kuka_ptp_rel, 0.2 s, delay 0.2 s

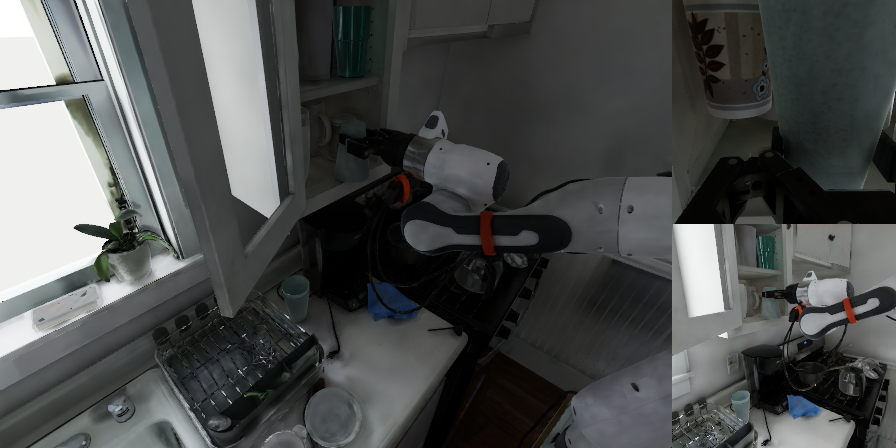R joints -21 -14 32 -122 7 201 1, 658 152 614, 99 15 -1, -15 99 0, 64. Camera 100 621 855, 66 -50 -56, -60 -80 0

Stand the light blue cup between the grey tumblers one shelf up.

PTP_REL {A1 -0.05, A2 0.00, A3 0.07, A4 0.00, A5 0.05, A6 0.00, A7 -0.03}
GRIP(23.7)
